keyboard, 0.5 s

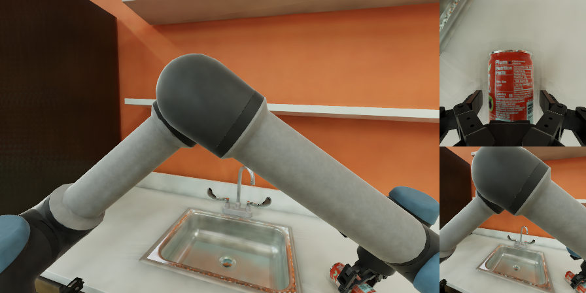R 379 430 424, -7 97 24, 96 1 27, 76. Camera 459, 1 17 99, 100 -5 0

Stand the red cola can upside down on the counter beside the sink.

> d1 f2 s4 i11 j3
